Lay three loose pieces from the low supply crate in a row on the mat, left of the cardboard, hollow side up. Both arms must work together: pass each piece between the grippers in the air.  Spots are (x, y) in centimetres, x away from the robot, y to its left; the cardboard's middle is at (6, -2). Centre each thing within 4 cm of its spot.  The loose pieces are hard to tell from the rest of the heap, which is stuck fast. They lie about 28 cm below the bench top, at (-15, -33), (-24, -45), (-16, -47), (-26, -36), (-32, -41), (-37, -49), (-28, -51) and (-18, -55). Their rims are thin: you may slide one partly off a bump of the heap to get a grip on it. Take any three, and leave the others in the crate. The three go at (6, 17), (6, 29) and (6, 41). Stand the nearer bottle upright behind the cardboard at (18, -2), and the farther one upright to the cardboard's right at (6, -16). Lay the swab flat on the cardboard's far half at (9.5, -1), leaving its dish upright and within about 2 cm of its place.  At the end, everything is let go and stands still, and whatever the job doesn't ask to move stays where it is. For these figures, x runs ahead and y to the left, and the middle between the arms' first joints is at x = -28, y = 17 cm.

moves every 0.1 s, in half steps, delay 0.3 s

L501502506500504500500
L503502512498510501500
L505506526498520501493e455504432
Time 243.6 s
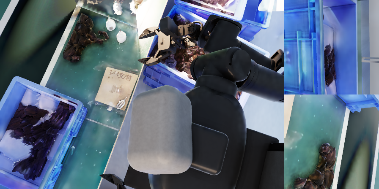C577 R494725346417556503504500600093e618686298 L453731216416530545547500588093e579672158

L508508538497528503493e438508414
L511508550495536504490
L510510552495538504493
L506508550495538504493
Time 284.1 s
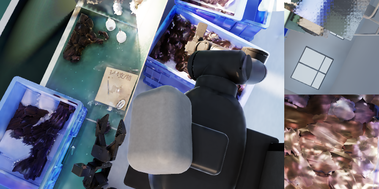C577 R575830392512593535594500467014e598705319 L476722279529474592582458462063e505711153

R508538534505496498500
R505532522
R500528511
R499520507
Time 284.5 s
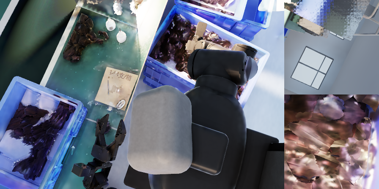C577 R578837399512591540596500471014e590708324 L476722279529474592582458462063e505711153

R496514506
R495506498498502501500
R492502492498506501500
R489500485498510501500
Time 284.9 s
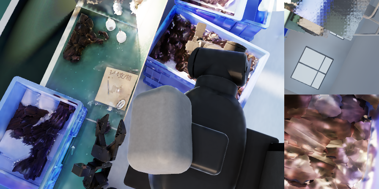C577 R579842402513590541596500471014e583711327 L476722279529474592582458462063e505711153

R487502475496514502500
R486502473495514504500
R486500473497514503500
R487502471496514502500
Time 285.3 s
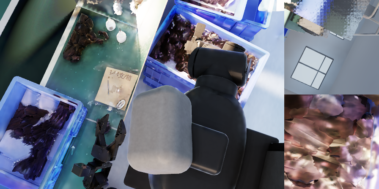C577 R578842400515591539594499466014e582712327 L476722279529474592582458462063e505711153

R485504471495514502500
R490502476496510502500
R489502481496508502500
R494504487498504501540
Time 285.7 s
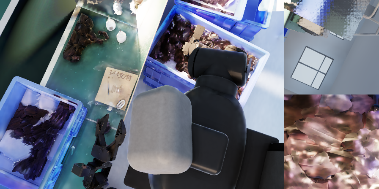C577 R576842396518592535590500456014e583713324 L476722279529474592582458462063e505711153

R496502495501502502540
R496502495501500502538
R497500497498500501520
R499500498498500501509
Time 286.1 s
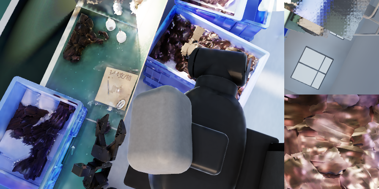C577 R575842393519592533588499452032e583713322 L476722279529474592582458462063e505711153

hold
hold
hold
hold
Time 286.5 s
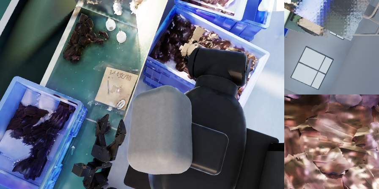C577 R574842393518593533588500452061e583713322 L476722279529474592582458462063e505711153

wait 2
R500502496
R499504492
R496506486498500501500
R495506483
R497506484496500502500
R497508484
R500504489
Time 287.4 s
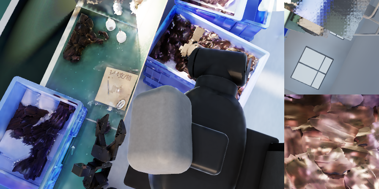C577 R574842392518593532588500452061e583713321 L476722279529474592582458462063e505711153

R500506489
R499506487498500501500
R499506487
R499504492
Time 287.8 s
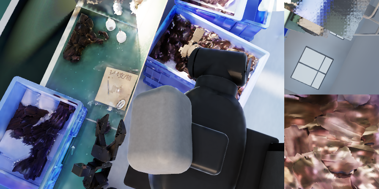C577 R573843390517593531588500452061e583713321 L476722279529474592582458462063e505711153

R498502495
R498502496
R500502496
R500502496
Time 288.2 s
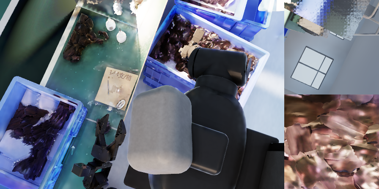C577 R573844389517594531588500452061e583713320 L476722279529474592582458462063e505711153

R500502496
R500502496
hold
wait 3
R500504500
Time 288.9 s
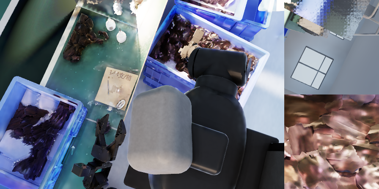C577 R573844388516594531588500452061e583714320 L476722279529474592582458462063e505711153

R500506500
R496506502
R493506503
R495506504
R497504503
R497502503
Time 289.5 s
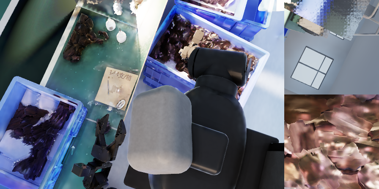C577 R573845388517594530588500452061e583714321 L476722279529474592582458462063e505711153

R495502504
R496502506
R496502506
R496502506
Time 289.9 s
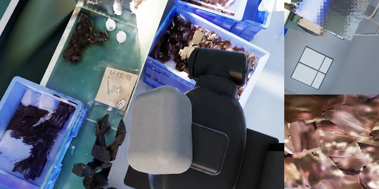C577 R573846387517594530588500452061e581714321 L476722279529474592582458462063e505711153

R500500500
R500500500
hold
hold
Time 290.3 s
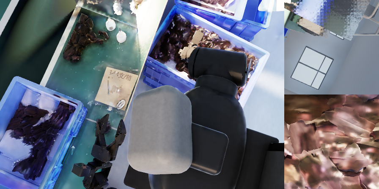C577 R573847388517594530588500452062e581714321 L476722279529474592582458462063e505711153

R499496503
R499492503
R501494502
R500498500
R498498501500502500495
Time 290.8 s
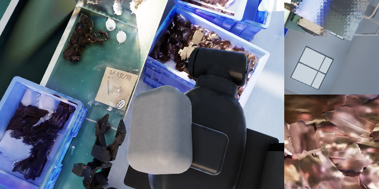C577 R573846388517594530588500452062e581714321 L476722279529474592582458462063e505711153

R498498501500502500495
R499498503500500500490
R498500501500500500490
R498500501500500500490
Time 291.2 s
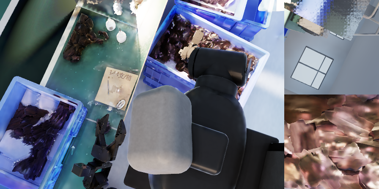C577 R573846388517594530588500452060e582714321 L476722279529474592582458462063e505711153

R499500503500500500490
R499500503500500500490
R500500500500500500490
R502500499500500500490
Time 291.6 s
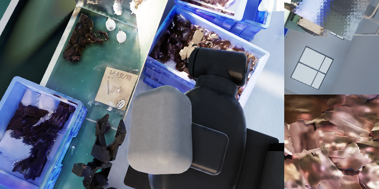C577 R573846388517594530588500452048e582714321 L476722279529474592582458462063e505711153

R502500499500500500495
R503500501500500500495
R502500499500500500495
R502500499500500500505
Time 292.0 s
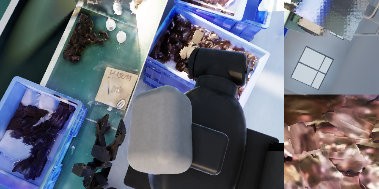C577 R573846388517594530588500452045e582714321 L476722279529474592582458462063e505711153

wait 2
R502498499500500500490
R500496500
R499490498
R497482499
R498460495497498503460
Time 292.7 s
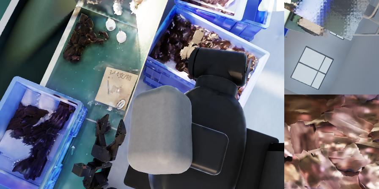C577 R573845388517594530588500452044e583714320 L476722279529474592582458462063e505711153

R494440492494496507462
R492416486494492511473
R485402480491488515492
R500500500500500500500
